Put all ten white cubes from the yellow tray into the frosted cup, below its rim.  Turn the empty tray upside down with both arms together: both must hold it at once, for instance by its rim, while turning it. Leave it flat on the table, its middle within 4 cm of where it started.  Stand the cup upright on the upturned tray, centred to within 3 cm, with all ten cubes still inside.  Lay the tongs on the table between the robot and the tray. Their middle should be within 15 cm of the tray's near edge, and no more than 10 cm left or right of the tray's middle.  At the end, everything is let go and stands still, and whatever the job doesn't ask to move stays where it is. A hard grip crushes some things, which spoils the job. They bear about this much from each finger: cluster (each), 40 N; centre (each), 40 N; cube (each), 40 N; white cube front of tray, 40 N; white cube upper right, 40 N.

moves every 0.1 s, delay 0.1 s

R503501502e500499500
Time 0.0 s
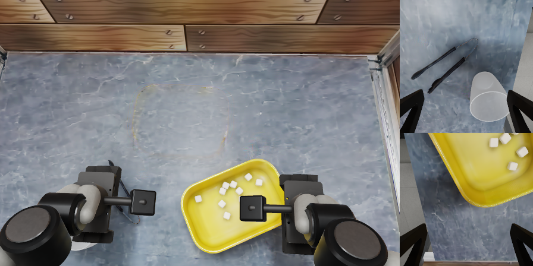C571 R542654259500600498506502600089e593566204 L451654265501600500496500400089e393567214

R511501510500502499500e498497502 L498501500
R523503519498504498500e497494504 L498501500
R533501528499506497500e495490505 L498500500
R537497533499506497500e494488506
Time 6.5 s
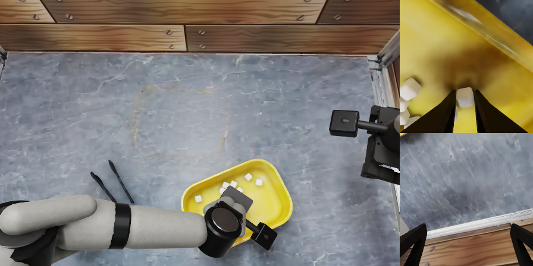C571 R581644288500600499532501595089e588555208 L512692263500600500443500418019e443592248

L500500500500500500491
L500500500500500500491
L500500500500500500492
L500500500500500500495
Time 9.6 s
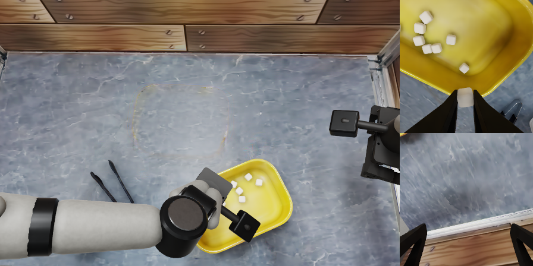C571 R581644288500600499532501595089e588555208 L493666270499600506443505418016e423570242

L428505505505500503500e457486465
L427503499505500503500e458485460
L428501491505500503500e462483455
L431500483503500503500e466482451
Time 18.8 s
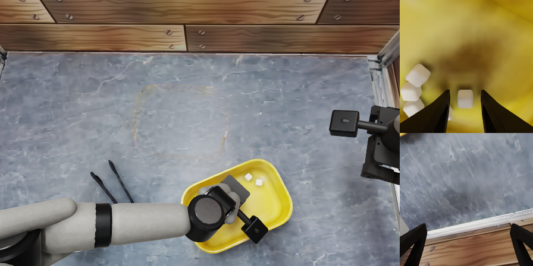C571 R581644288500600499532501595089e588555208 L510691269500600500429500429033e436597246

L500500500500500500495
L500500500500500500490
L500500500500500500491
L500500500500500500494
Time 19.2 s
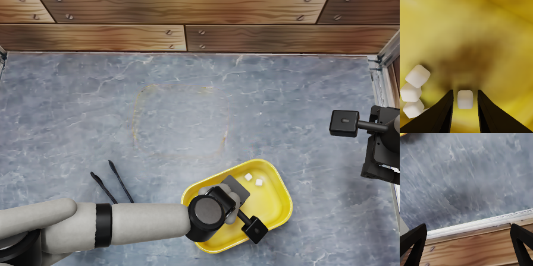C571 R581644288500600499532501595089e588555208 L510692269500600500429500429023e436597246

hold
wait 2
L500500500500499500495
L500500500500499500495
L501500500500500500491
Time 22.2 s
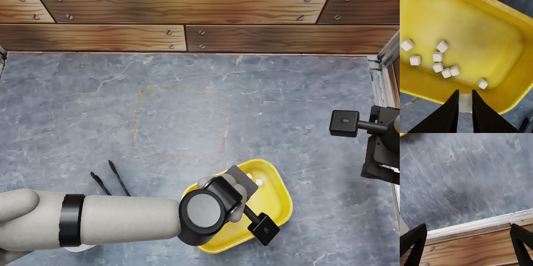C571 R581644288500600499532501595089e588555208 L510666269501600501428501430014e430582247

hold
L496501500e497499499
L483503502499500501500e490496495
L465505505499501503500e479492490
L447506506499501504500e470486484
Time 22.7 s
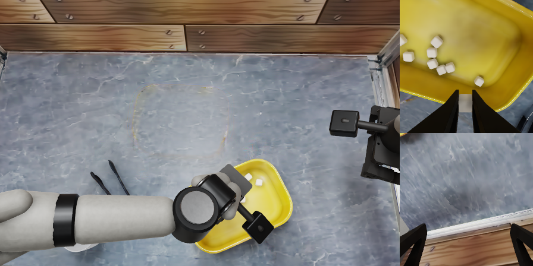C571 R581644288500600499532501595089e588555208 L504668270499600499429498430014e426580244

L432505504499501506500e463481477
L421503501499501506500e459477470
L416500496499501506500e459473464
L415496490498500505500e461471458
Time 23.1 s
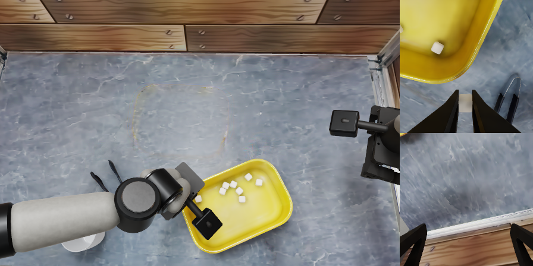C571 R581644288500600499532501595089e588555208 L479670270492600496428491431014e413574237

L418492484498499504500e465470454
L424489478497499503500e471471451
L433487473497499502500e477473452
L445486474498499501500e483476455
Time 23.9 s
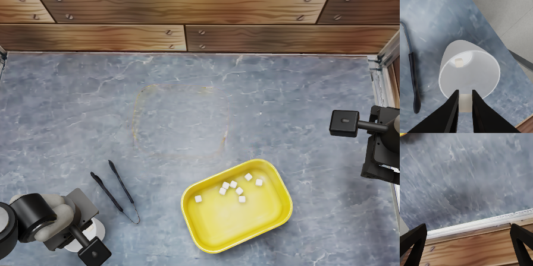C571 R581644288500600499532501595089e588555208 L430664254485598486431479431014e395557207

L500498501
L503499502
L503499502
L503499502
L503499502
L502499501
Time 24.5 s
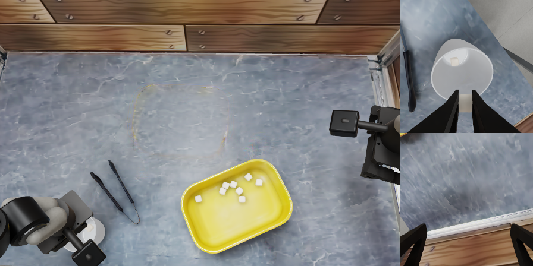C571 R581644288500600499532501595089e588555208 L429663254485598486431480431014e394556205

hold
hold
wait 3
L499512498
L498524496
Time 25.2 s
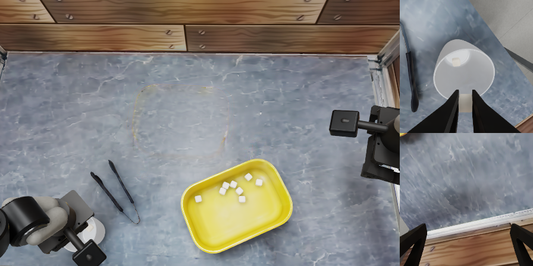C571 R581644288500600499532501595089e588555208 L430663255486598488430482431014e394557206

L496534491
L497536490
L497531493
L498528493
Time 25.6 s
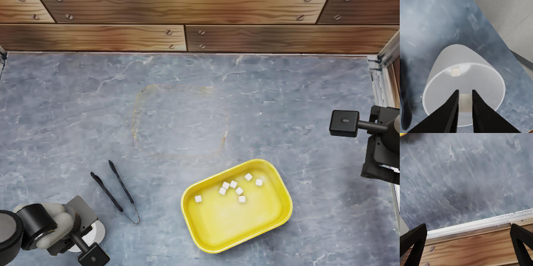C571 R581644288500600499532501595089e588555208 L428675253486598488430481431014e394561209

L498519495
L499511496
L500505498499500501514
L500503498499500501508
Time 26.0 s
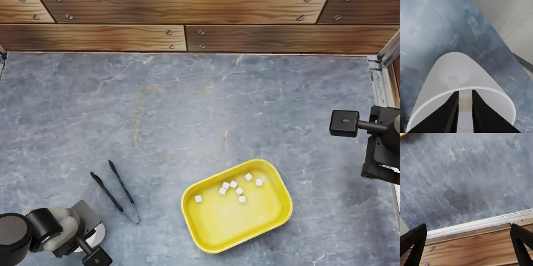C571 R581644288500600499532501595089e588555208 L428680252486598487430481431015e394564211

L499503498
L499503498
L499503498
L500502498
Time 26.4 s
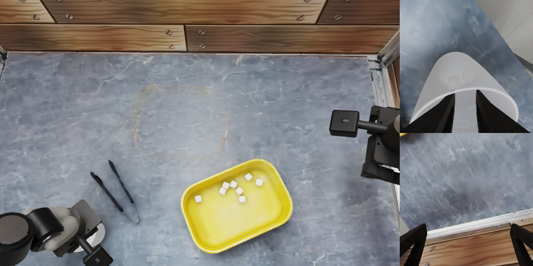C571 R581644288500600499532501595089e588555208 L428680252486598487430481431022e394564211

L500490500
L502478502
L510460507502504499500
L513448511504507498500
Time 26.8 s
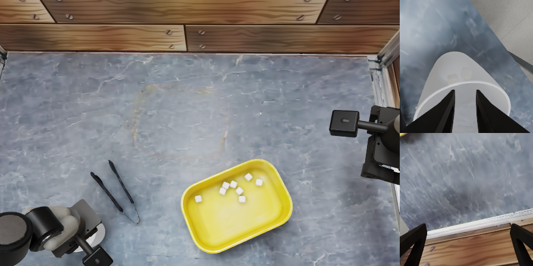C571 R581644288500600499532501595089e588555208 L429675252485598486429480432022e394562210

L525452515504508498505
L535460517504508498505
L542478515503508498507
L541492512503507498500
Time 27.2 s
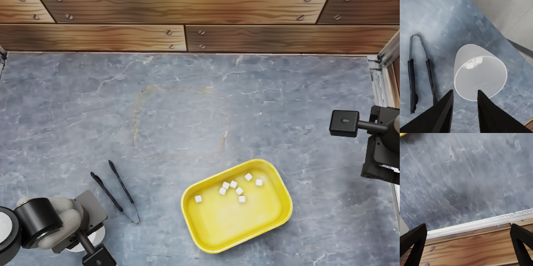C571 R581644288500600499532501595089e588555208 L439659256486599492422484440026e395556207

L539499510502506498500
L525499506501504498500
L526501507501504498500
L530504508502504499500
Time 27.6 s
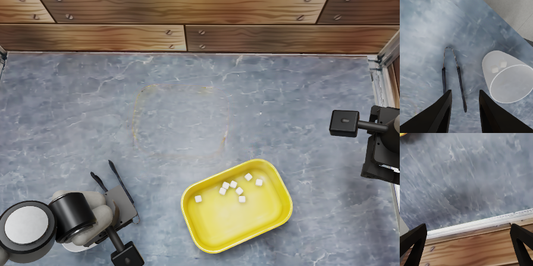C571 R581644288500600499532501595089e588555208 L453659258488599495418487445029e398559216

L539506510502506498500
L525503506501505499500
L524503507502504499506
L529505509502504499506
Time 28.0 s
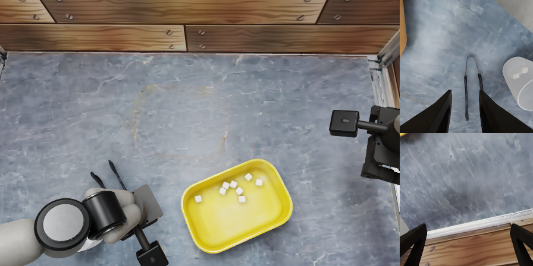C571 R581644288500600499532501595089e588555208 L463661260489599497414489450030e402563223

L539506509502506498500
L526503506502504499500
L524503507502504499500
L529505509502505499500
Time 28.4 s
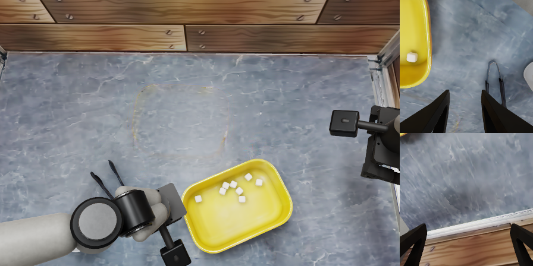C571 R581644288500600499532501595089e588555208 L474663262491600500411492455034e407568230

L539506510502506498500
L527503505501504498500
L525503506501504499500
L529504509502505499500
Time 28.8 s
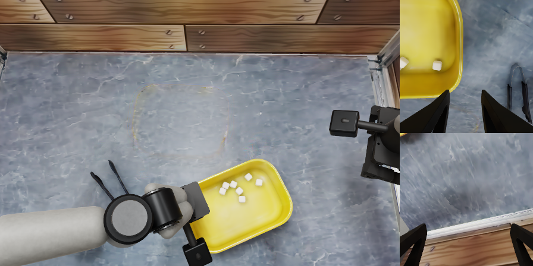C571 R581644288500600499532501595089e588555208 L485666264492600502408494461034e413573236

L540505510502506498500
L527502505501504498500
L525503506502503499500
L530505509502504499500
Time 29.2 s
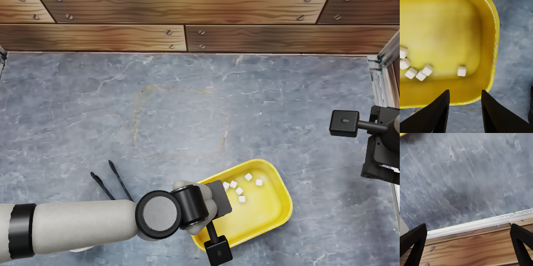C571 R581644288500600499532501595089e588555208 L497668266493600505406496466034e421579242

L540506509502506498500
L528502505501504498500
L525505504501504499500
L529510508501505499500
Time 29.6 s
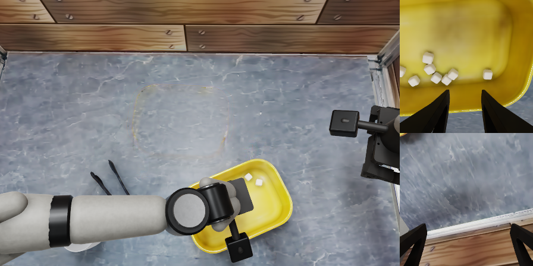C571 R581644288500600499532501595089e588555208 L508671269495600508404497472034e430584246

L535512508501506498500
L529507503501505498500
L518510503501503498500
L512514504
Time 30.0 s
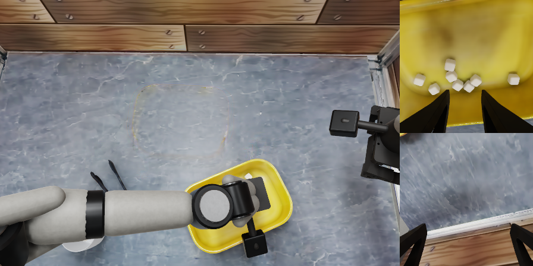C571 R581644288500600499532501595089e588555208 L518675271496599510403499478034e437589248

L509515502
L509511500
L508509500
L506509500
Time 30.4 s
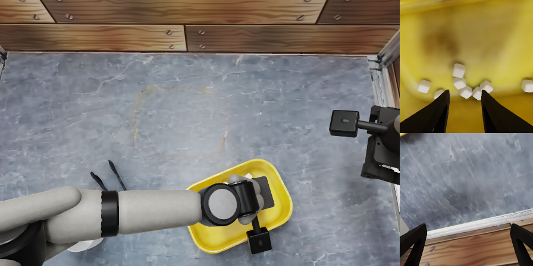C571 R581644288500600499532501595089e588555208 L520680272497599510403499477034e440592248

L505507500
L505505499500502499500
L505505500
L504506500
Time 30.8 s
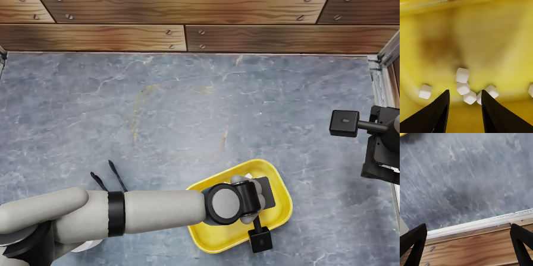C571 R581644288500600499532501595089e588555208 L521683272497599510402499478034e442594248

L504506499
L504503499
L503501499
L503500500
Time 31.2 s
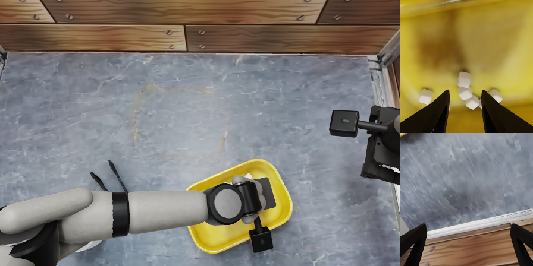C571 R581644288500600499532501595089e588555208 L522684272497599510402499478034e442595248

L502500500
L502500500
L502500499
hold
hold
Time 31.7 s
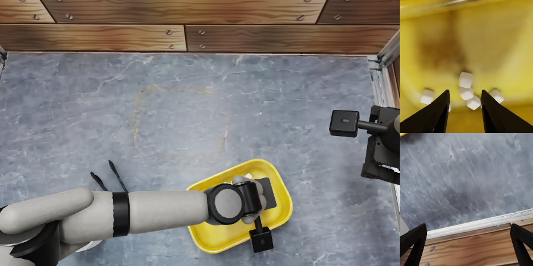C571 R581644288500600499532501595089e588555208 L522685272498599510402500478034e443595248

L500504501
L499508502500499500500
L498512502
L499512501
L500512500
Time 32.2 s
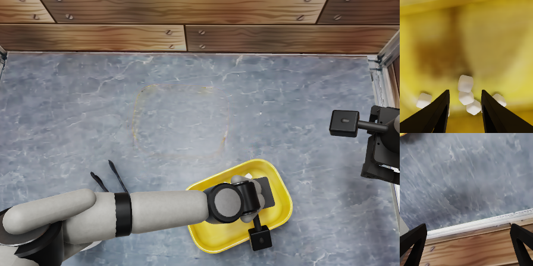C571 R581644288500600499532501595089e588555208 L522688273498599510403500477034e443597248

L501511500
L500507499
L500503499
L500501500500500500495
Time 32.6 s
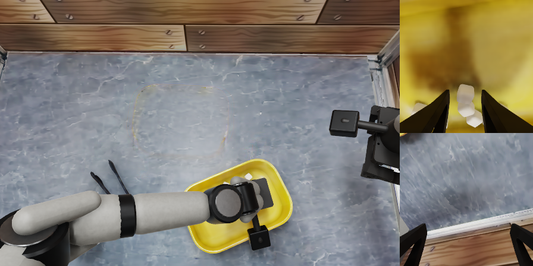C571 R581644288500600499532501595089e588555208 L522691273498599510403500477034e444599247

L500501500500500500495
L500501500500500500490
L500500500500500500490
L500500500500500500493
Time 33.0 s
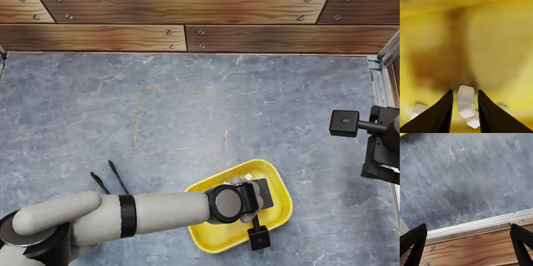C571 R581644288500600499532501595089e588555208 L522691273498599510403500477024e444599247

hold
hold
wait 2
L500500500500500500495
L500500500500500500495
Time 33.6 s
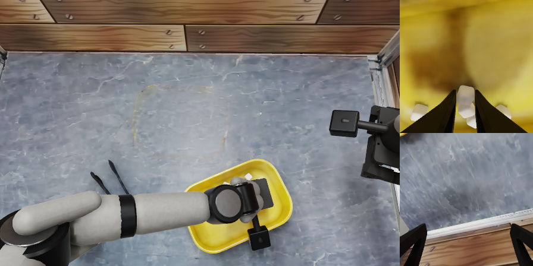C571 R581644288500600499532501595089e588555208 L522691273498599510403500477018e444599247

L500500500500500500491
L500500500500500500495
L500500500500500500495
L500489500500500500495
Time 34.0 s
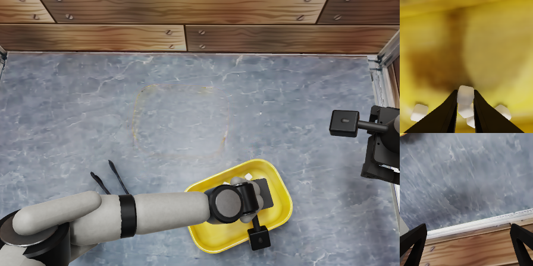C571 R581644288500600499532501595089e588555208 L522691273498599510403500477017e444598247

L500477499500500500505
L500460499
L496452502
L496446505
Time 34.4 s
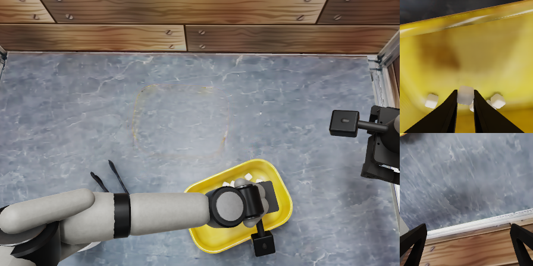C571 R581644288500600499532501595089e588555208 L523679270499600509402500480017e442593248

L496446505
L495452504
L495457505
L496476504
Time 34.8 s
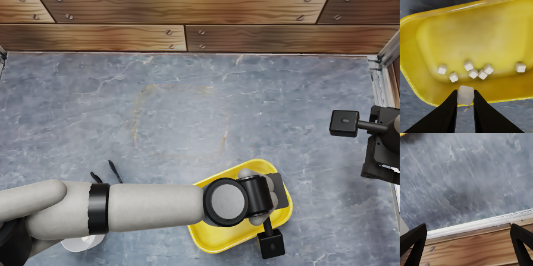C571 R581644288500600499532501595089e588555208 L523660271499600510402501480017e438584249

L497491504
L496499501
L497499501
L497499501
L497499500
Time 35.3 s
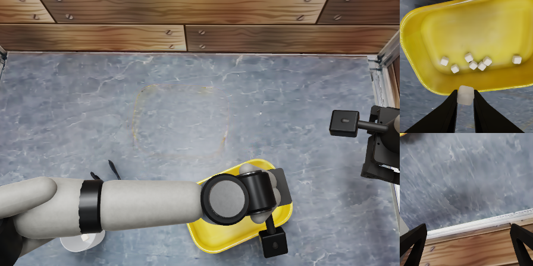C571 R581644288500600499532501595089e588555208 L523658271498599510402500479017e437581249

L498499501
L499499501
hold
hold
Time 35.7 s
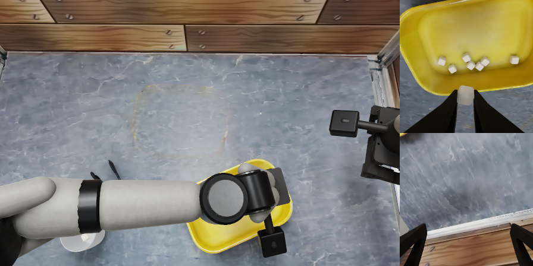C571 R581644288500600499532501595089e588555208 L522658271498599510402500478017e437581249

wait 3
L496501501e497500499
L486504503500499500500e490499497
L472509507499498499500e480497493
L458514509498497499500e471495488
L444517508497496499500e464493483
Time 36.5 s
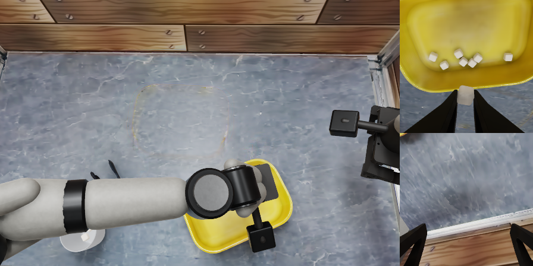C571 R581644288500600499532501595089e588555208 L513660275498600509403500475017e429579246

L434517505496495499500e459491478
L425518499495494499500e456488472
L420516494495493498500e456485466
L419513486494492496500e457483460
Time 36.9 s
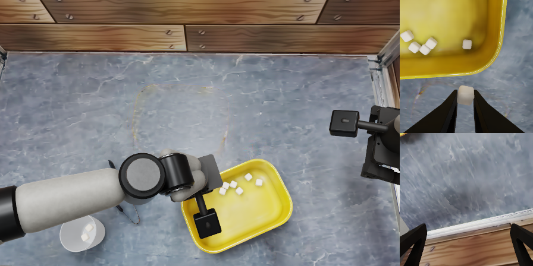C571 R581644288500600499532501595089e588555208 L489665278499600504405501469017e415576239

L419508480494490495500e460480456
L421504474495490495500e465478452
L426499468495490495500e471476450
L434495465495489494500e477476450
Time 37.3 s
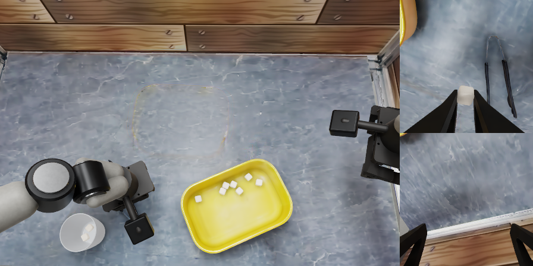C571 R581644288500600499532501595089e588555208 L458667272505600498410504457017e400568222

L443492464496489494500e484477452
L452491465497490494500e489478456
L462490468498491494500e494480461
L472491472498492495500e497484468
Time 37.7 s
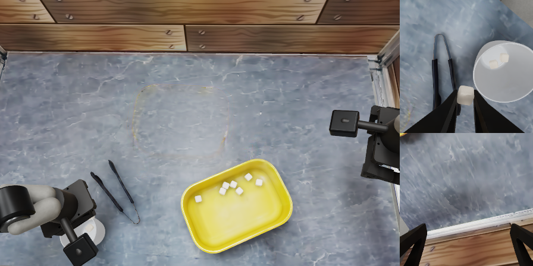C571 R581644288500600499532501595089e588555208 L434662259514599495418509444017e393558204

L481493478499494496500e499488476
L491496485499497497500e500493486
L498499492e500497494
L503501496
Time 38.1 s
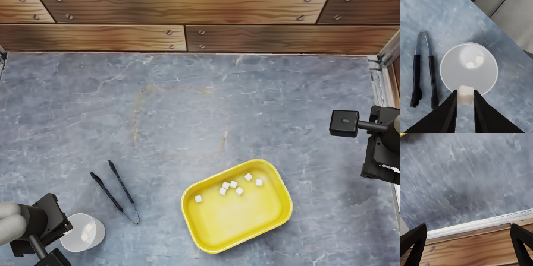C571 R581644288500600499532501595089e588555208 L427660254517598495422510439017e392554196

L503501497
L503501497
L503502497
L502502497
L502501497
L501501498
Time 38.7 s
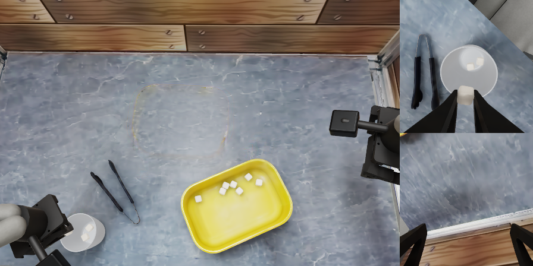C571 R581644288500600499532501595089e588555208 L428660254518598494422511439017e392554196

hold
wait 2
L502513499
L503526498
L505536497
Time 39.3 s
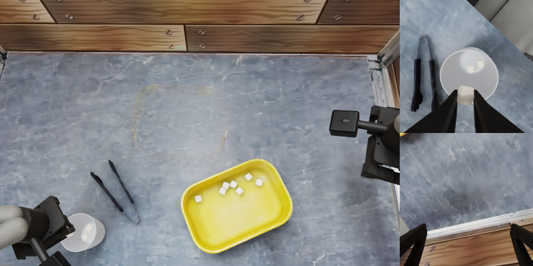C571 R581644288500600499532501595089e588555208 L429663253519598494422512439017e391555197

L506537498
L506532499
L506528498
L503517500
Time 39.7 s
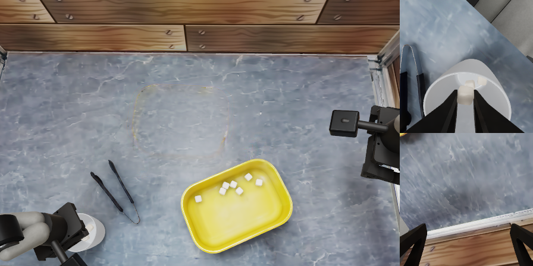C571 R581644288500600499532501595089e588555208 L431676252519598494422511439017e391562203

L501509501
L499503502501500500514
L498502503501499500508
L499501503
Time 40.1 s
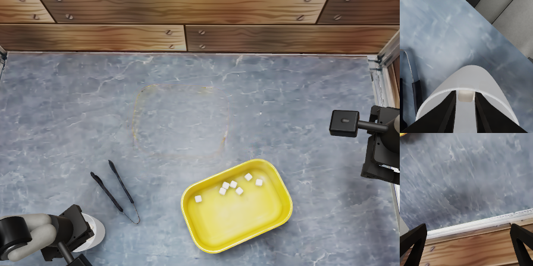C571 R581644288500600499532501595089e588555208 L432679251520598493422512439023e391565205

L498501502
L498500503
L499500503
L497489503
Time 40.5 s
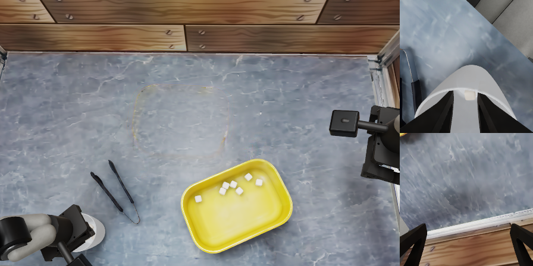C571 R581644288500600499532501595089e588555208 L431679251520598494422512439025e391564204

L496478503
L500461506501501503500
L504451509502502505500
L518462513503502504504
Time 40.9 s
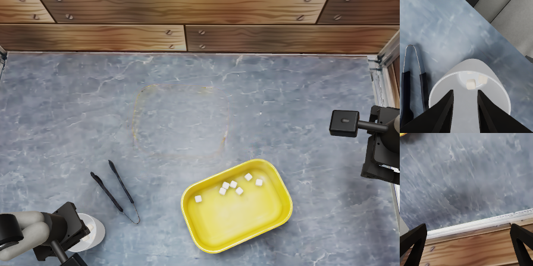C571 R581644288500600499532501595089e588555208 L432670252518598494421510439025e391560202

L526480513503501503500
L531490511502502503500
L536495510501503502500
L535499511501502502500
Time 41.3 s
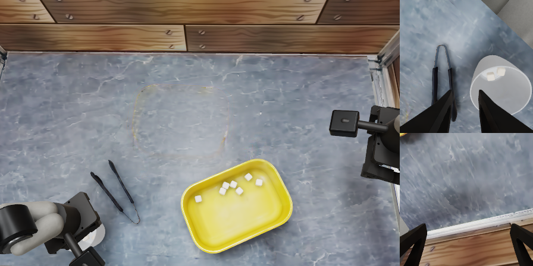C571 R581644288500600499532501595089e588555208 L443662257513599498420509441028e392558204

L536502510501502502500
L538503509501502502505
L538505508501502502505
L537505508501503503500
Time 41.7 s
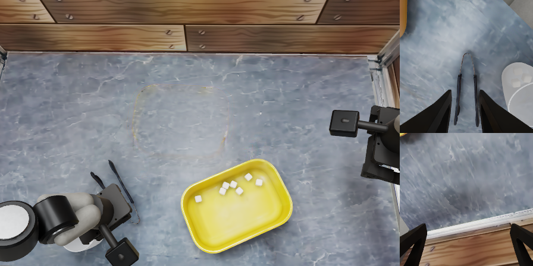C571 R581644288500600499532501595089e588555208 L458664261510599500419508442031e395564213

L537505508501503503500
L538504509501503502500
L537504509502503502500
L536503511502502503500
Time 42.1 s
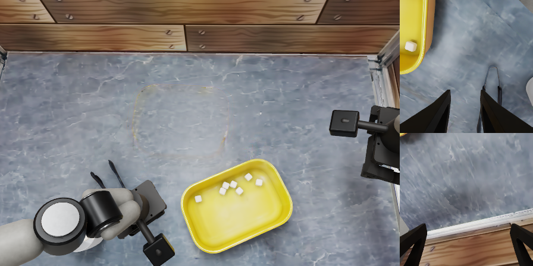C571 R581644288500600499532501595089e588555208 L472666264507600501417507445032e400571223

L536504511501502503500
L537504511502502502500
L537504510502502502500
L537504510501502503500
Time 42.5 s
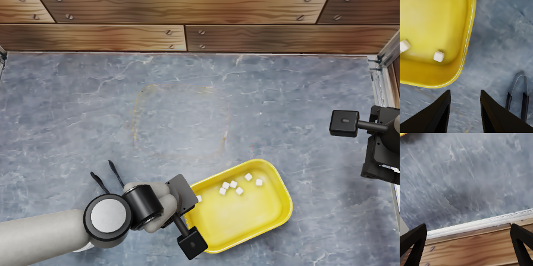C571 R581644288500600499532501595089e588555208 L486668267503600504416505446032e408579233

L537504511501502503500
L538503511502502502500
L537504510502502502500
L536503510502502502500
